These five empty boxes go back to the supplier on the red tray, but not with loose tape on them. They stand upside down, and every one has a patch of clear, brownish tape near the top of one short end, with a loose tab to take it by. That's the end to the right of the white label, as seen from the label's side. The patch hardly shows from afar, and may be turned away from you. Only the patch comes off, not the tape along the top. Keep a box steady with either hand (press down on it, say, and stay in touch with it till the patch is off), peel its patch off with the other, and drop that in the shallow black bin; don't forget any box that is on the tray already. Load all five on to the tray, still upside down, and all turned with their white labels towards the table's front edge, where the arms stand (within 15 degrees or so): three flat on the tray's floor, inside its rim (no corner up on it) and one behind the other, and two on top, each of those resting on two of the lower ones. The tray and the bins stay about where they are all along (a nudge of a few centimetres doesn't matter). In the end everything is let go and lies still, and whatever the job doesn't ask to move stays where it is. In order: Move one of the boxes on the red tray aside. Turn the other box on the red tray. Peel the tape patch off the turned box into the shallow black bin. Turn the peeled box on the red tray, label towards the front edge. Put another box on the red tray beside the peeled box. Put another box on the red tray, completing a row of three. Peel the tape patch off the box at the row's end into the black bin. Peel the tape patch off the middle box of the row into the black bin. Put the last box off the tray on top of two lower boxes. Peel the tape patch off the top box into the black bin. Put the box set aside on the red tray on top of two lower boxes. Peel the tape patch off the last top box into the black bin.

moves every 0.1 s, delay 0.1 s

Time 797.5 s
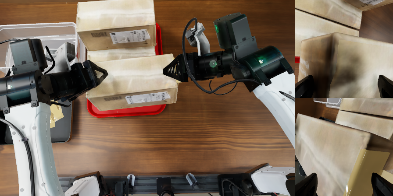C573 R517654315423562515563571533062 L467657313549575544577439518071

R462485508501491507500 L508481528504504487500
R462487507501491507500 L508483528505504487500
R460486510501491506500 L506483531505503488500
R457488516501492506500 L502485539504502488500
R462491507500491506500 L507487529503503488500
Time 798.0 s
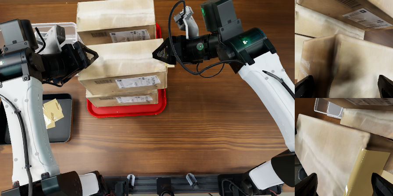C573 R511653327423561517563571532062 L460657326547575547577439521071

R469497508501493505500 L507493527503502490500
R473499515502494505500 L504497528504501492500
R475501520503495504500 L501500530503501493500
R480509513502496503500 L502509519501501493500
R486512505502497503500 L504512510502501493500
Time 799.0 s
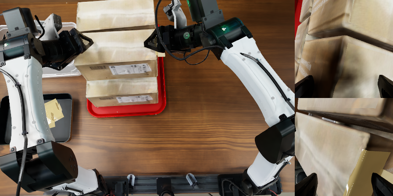C573 R506662339423561518563571531062 L455665339545574550577440522071

R501492502 L493498500498498498500
R501494501501500500500 L493497500
R502496500500499500500 L492495501
R503497500 L491494501501499499500
R505498502500499500500 L490493502
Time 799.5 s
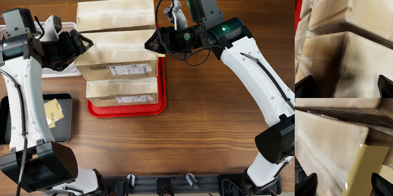C573 R506663338423562516564571530062 L455665338545575548576439524071

R505501501 L490493502
R504500501501498500500 L491493502
R501499502 L492493503
L493493503
L493493503
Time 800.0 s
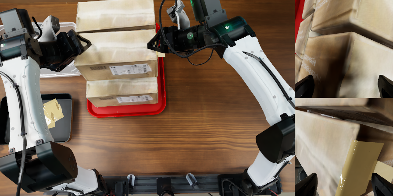C573 R508663338423562515564572528062 L454665338545575549576439524071

L493493503
L495496503
R500500502 L498500502
R500499502
R499500502
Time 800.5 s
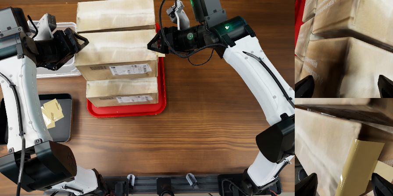C573 R508663337423562514563571530062 L452663339545574550575439523071

R499499502
R500499502
R500499502
hold
hold
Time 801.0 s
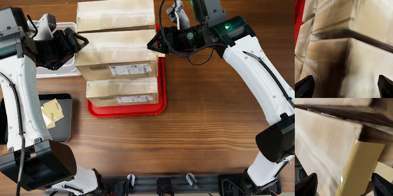C573 R508663338423562514563571531062 L452663339545574550575438523071

hold
hold
R502498503495500502500 L502487500500500502500
R504496504491500504500 L505473500500500503500
R507493505489500508500 L508462502502500504500
R509491503489499511500 L512461503502499504500
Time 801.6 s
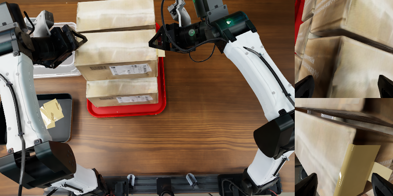C573 R509662339422562512563573526062 L452657338545574550576439524071

R506490499492499510500 L513474503500499503500
R506494496491498511500 L524486503500498503460
R507498494489498512500 L533494501500498503460
R508502494488498511500 L537495500500498502460
R510510494487498511500 L539499495500496502468
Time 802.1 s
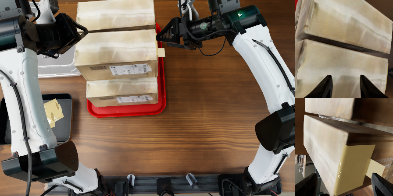C573 R514659341416553507553582520062 L460647340543574552578441520026

R510515494487498512500 L539503494501495503481
R511517495487498513500 L541507492500494503500
R511520495487498513472 L540511493499494503500
R509524494487497513472 L538515494498493503500
R507526492487497512488 L535515494499493504500
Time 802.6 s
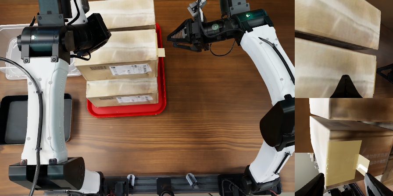C573 R520664342409541502541590512040 L478649341541574554580442518000

R504520492489497510500 L522511494499493503500
R502517492491498508500 L517507494500493503500
R500515493493498508500 L515504496501494503500
R500516492493498507500 L518503495501495502500
R496514492492499505500 L511505494500496502500
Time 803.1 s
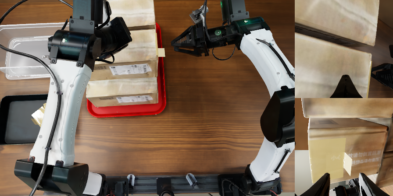C573 R522670342405532498532595506034 L489653341538575554580444521000

R492510492493499503500 L504507494500496502500
R489507492493499502500 L500507495501497502500
R488506491493499502500 L501506494
R488506489493498501500 L501502493
R487506487492498501500 L501502493
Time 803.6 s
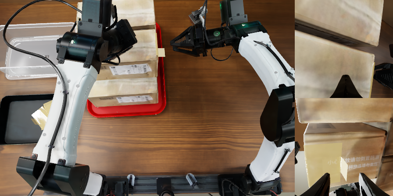C573 R521672343404529499529595506034 L491656341536576554581446523000

R486505488494498501500 L502504493
R487505489494499501500 L502506493
R490505489494499500500 L502504493
R493505489494499500500 L502500493
R495504490495499500500 L502498493
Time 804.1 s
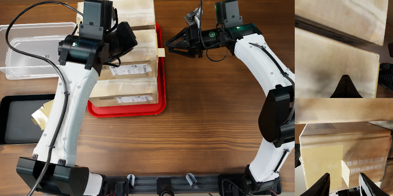C573 R518672343404528498528596503034 L491658341536576554581446523000

R495504490496499500500 L502498493
R495504490496499500500 L501498495
R495504490497498500500 L500499497
R496501491
R497498494
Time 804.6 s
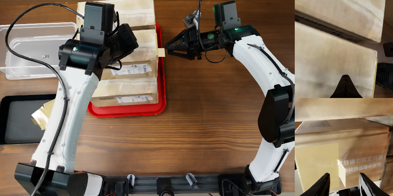C573 R517674342404529496529596501034 L491657339535575556581446523000

R499498496
R500496497
R500495498
R500495498
R500495498
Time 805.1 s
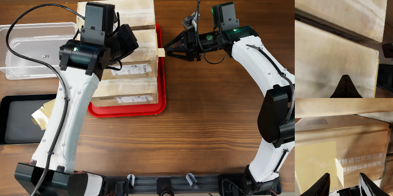C573 R517675341404529495529596500034 L491658339534576556581446524000

R500496499
R500497499
hold
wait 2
R496499499 L502506500
R491498498 L503512500
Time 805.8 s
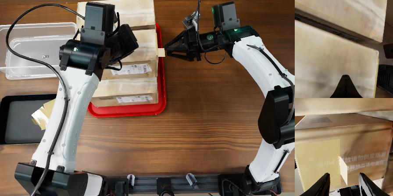C573 R517673340404528495528596500034 L491658340534575556581446523000

R488499498 L501517498496499501500
R487500499 L498518497494498502500
R492503501498502499490 L497513498495498501500
R495504502497502498490 L497513498495499502500
R498504503498503498471 L497513498495499502500
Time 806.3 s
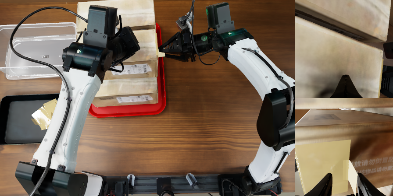C573 R512672339404527494527596502027 L492660339535575556581446524000

R499504504499503498475 L497512498495499502500
R500504504499502498494 L498513498495499502500
R500503504500502498495 L498513498495499502500
R500502504501502498495 L498512498495499502500
R500502504501502498496 L498511500496499501500
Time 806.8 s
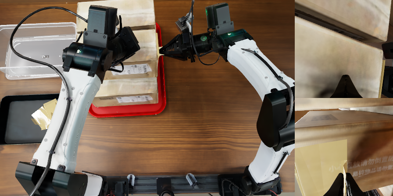C573 R512672339404527494527596500005 L492660339534576556581446524000

R504488504502502499496 L498511500496499501500
R509474504503501500496 L498510500496499501500
R512461504505501502496 L498510500497499501500
R515453505508500504496 L498510501497499502500
R517446506509499505496 L498511501497499502500
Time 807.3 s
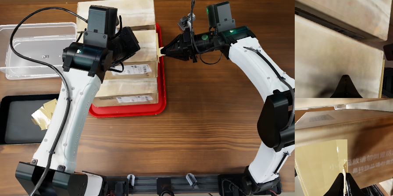C573 R514671338405531494531595494005 L492660339534576555580446524000

R513452505510498506496 L498511501497500502500
R514462506508499505496 L497510501497499502500
R513473505505499504496 L497510501497499501500
R512476506504499504496 L497510501497499501500
R511479507505499504496 L497510501497499502500
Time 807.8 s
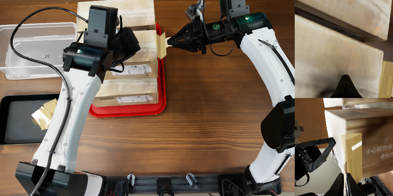C573 R518657338405529495530595497005 L492660339534576555580446524000

R509486508504499503496 L497510501497500502500
R508490508503499502496 L497510501497500502500
R508493509502499502496 L498510501
R509496510 L497510501
R509499511 L497510501
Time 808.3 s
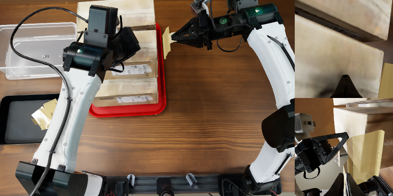C573 R520650337405529495529596500005 L492660339534576555581446524000

R508499511501500501496 L497510501
R506500511 L497510501
R505502511 L498510501
R505505511 L497510501
R505507512 L497510501
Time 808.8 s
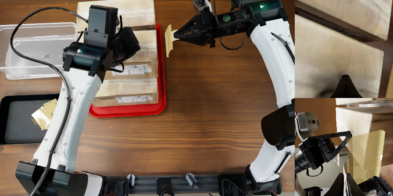C573 R521648337405530495530595501005 L492661339534576555581446524000

R504507512 L497510501
R504507511 L497510501
R504505508 L497510501
R502501504 L497510501
R500498501 L497510501
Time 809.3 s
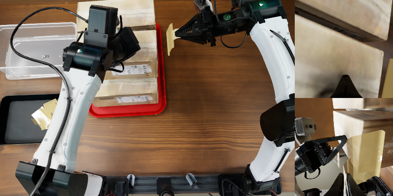C573 R522650340405530496530595500005 L492661339534576555581446524000

R499498500 L497510501
L497510501
L497510501
L497510501
L497510501
R499501499 L499495501500500500500
R499501498 L500480502503501498500
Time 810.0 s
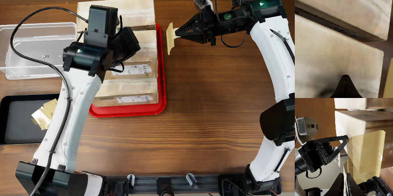C573 R522649340404529495529596501005 L492660339534576555581446525000

R499501497500500499496 L501474502505501497500
R499502497 L500471504505500498500
R499502497 L500468507505500498500
R494485494501500498496 L491453504510497498500
R490469491503501498496 L483438500515494498500
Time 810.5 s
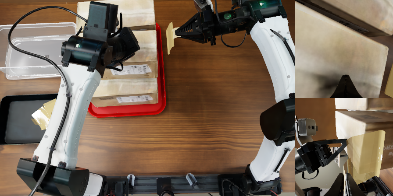C573 R522649340404528495528596501005 L491660337533581549582450529000

R481462489504502498496 L472443493517492498500
R471465485503503497496 L463449489518490498500
R471470483501503497496 L463458487516491498500
R469472480501505497496 L466466486514492498500
R468475481501506497496 L468471486513493499500
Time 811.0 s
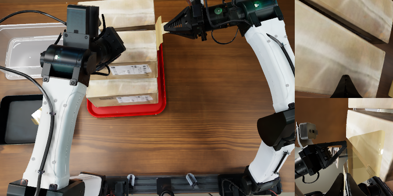C573 R513639338404529497528595509005 L481652333525578558579449534000

R465481479499506497496 L466471485514493499500
R476491484497506496496 L476469489514496499500
R476500486496507496496 L476469488514496500500
R471503487498508496496 L475472485513496500500
R465502483499507496496 L468473482513495500500
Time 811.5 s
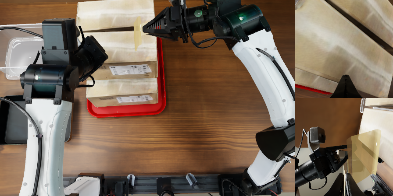C573 R499633332404529500529595514005 L469651327518576562576449541000

R475499484499506497496 L478471487513498500500
R477502488499507497496 L480471487513498501500
R474505490500508497496 L479474486512498501500
R467508490499508496496 L473475483512496501500
R472508489498507496496 L480474485512498501500
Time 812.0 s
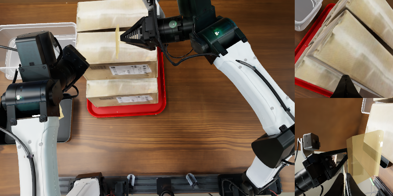C573 R485634327405531502531594515005 L456649321510574567572448547000

R472504491500507497496 L480474484512499501500
R469502494502508498496 L478475483512498502500
R462500492503508498496 L473475481512497503500
R470501495502507498496 L483475486512500503500
R470502497502508498496 L483475486512500503500
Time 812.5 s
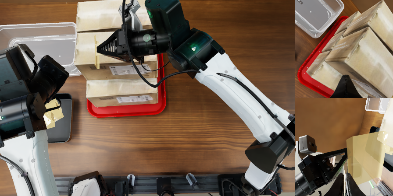C573 R471634319405532504532593517005 L444647315501571570567448552000

R468503497503509499496 L480476485511499503500
R462504495503509499496 L475475482512498504500
R471505496501507498496 L484474487512500504500
R471507497502508498496 L485472488512501505500
R469507497503508499496 L481470487513500505500
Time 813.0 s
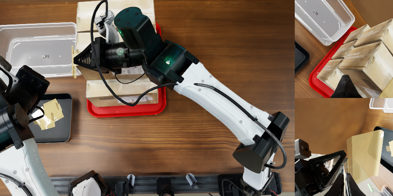C573 R458636314406533506533592520005 L433646309494569572563447556000

R463509495503508499496 L474467485514498507500
R471508495502507499496 L484468490513501507500
R476516497501507498496 L485467491513502508500
R478521500501508498496 L481466491513501508500
R475528499501508497496 L473466489513499508500
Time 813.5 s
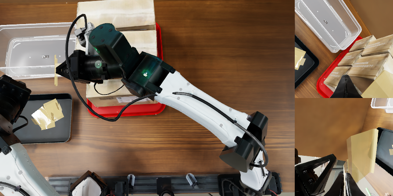C573 R446641310406534510535591522005 L422645303488567574558445560000

R478530497500507496496 L480467493512500508500
R474530495501507497496 L479465492512500510500
R469526495502507499496 L475463490513499511500
R464527492503507499496 L469461487513498512500
R474520495501506499496 L480463493512501512500
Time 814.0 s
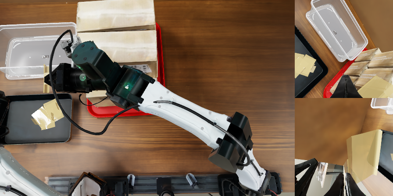C573 R435650307407534513536590525005 L409644297480564574552443563000

R476517496502507500496 L480463494511501512500
R475512498503508501496 L477462491512500513500
R470517497503508501496 L470461487512498513500
R476518495502507500496 L480464492510500513500
R482528496501506498496 L481463493510501513500
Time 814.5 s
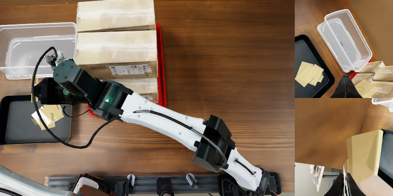C573 R424658302407534516537589527005 L398643291473561575548441565000

R486530499501507498496 L478462491510500514500
R486536500501507497496 L471461487510498514500
R489537499500506496496 L478464491509500513500
R487545497500506496496 L478464491508499513500
R487548497501506497496 L476464489508499513500
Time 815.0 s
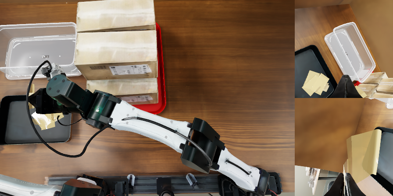C573 R418668300408534518538588528005 L387641286467558575544439566000

R487555496501506496496 L471465486508497513500
R490554496500505494496 L477466490508499512500
R488555497501506494496 L475467489508498512500
R486551497502506497496 L470465486508497513500
R485546498503506498496 L469465484508496512500
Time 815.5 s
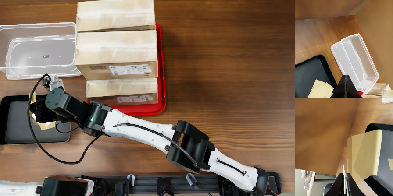C573 R412683299408534521539587529004 L376641280460555573539438568000

R486544497503505497496 L471466486507496511500
R487536498503505498496 L475465488507497511500
R488525499504505500496 L478464489507497512500
R490519500504505501496 L481465491507498511500
R492514500504505500496 L486465493506499511500
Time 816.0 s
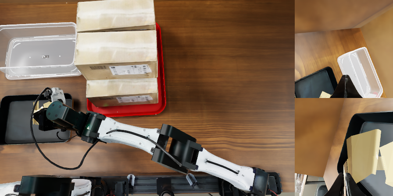C573 R407700297410537522542586529004 L364641274453553571533436569000

R494513501503505500496 L488466495506500511500
R495511501503504500496 L491466495505500511500
R495511501503504500496 L492466496505500511500
R495510500503504499496 L492466496505500512500
R496510500503504499496 L492466496505500512500
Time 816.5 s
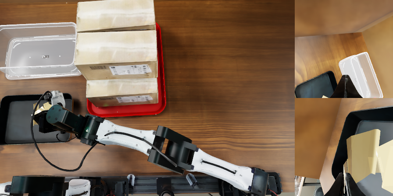C573 R405705297410536524542585530004 L359641272451552570531435570000

R496510499503504499496 L493467496505501511500
R496511499502504499496 L493468496504501510500
R497509500502504499540 L495467497504501511500
R499507500502503499540 L498466498504501511500
R499504500502503499526 L499466499504502511500
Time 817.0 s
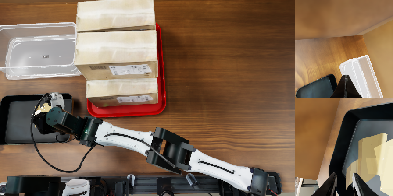C573 R404708296410536524543585531032 L357641271449551569529434570000

R499503500502503499500 L499466499504502511500
R499503500502503499500 L499466499504502512500
R500504500502503499500 L500467499504502511500
R500505500501503499500 L502472500503502509500
R500505500 L504479501502502507500
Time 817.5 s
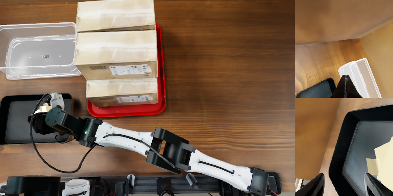C573 R403707296410536526543585531046 L355637271447547571532434568000

R500504500 L504486501501501505500
R500502501 L504491500500500503500
R500498501 L504493499
R500497501 L502495499
R500497500
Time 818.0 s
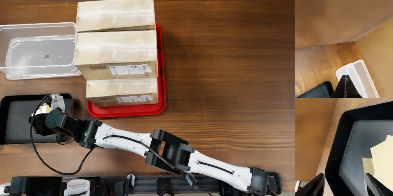C573 R403709296411537528545584531046 L356633271446544572536435567000

R500497500
R500497500
R500498500
R500497500
R500497500
R500498500
R500498500
R500498500
R500498500
R500488500 L500502500500500500540
R500480500 L500502500500500500540
R500473501 L501503500500500499529
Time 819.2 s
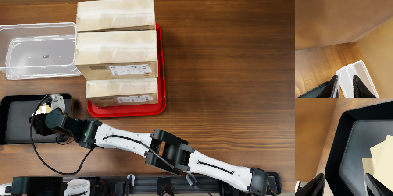C573 R404710296412538528545584531046 L356633271446544572537435567028

R499465501 L501503500500500499508
R498463501501500504500 L501503500
R499462501501500504500 L501503500
R498459501501500505500 L501502500
R498457501501500505500 L500502500
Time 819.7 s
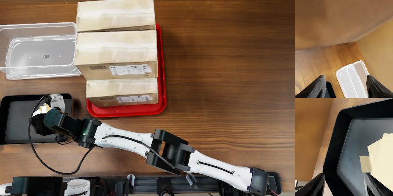C573 R404709296413541527548583530046 L356633271446544572537435567046

R498454501501500505500
R498454501502500506500
R498454501502500506500
R498457501502500505500
R498460501501500505500
